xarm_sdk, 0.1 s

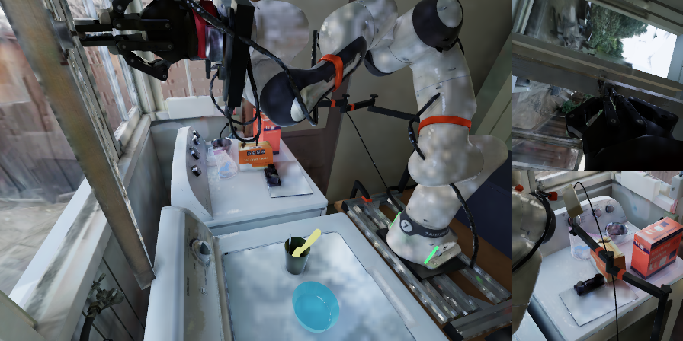R 734 -12 652, 94 33 0, -9 25 96, 12. Camera 619 348 665, -21 -81 -55, -97 25 0
arm.set_servo_cartesian([734.5, -12.3, 652.4, 90.2, 15.6, 109.5])
arm.set_gripper_position(114)

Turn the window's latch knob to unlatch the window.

arm.set_servo_cartesian([722.8, -18.6, 656.4, 90.2, 17.4, 110.5])
arm.set_gripper_position(4)
